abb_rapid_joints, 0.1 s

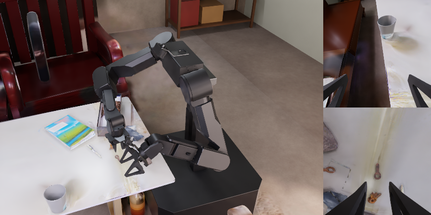R joints -64 8 95 -89 -62 17 80, 447 62 86, -1 1 -100, 98 21 -1, 35. L joints -11 -17 10 129 12 -2 -61, 465 299 183, 85 7 -53, -1 -99 -15, 99. Torso joints 220. Base. Camera 652 1352 1214, -26 -78 -56, -95 31 0
T_ROB_R: MoveAbsJ [-64.0,8.1,95.5,-89.4,-61.6,17.2,80.2], vmax, fine, tool0;
T_ROB_R: g_MoveTo 35.0;
T_ROB_L: MoveAbsJ [-11.5,-17.1,10.1,129.0,12.3,-1.7,-60.9], vmax, fine, tool0;
T_ROB_L: g_MoveTo 98.9;
Set_torso [220.0];
Set_base [0.0,0.0,0.0];

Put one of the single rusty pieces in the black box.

T_ROB_R: MoveAbsJ [-64.1,9.5,97.9,-89.1,-60.6,17.5,76.1], vmax, fine, tool0;
T_ROB_R: g_MoveTo 35.6;
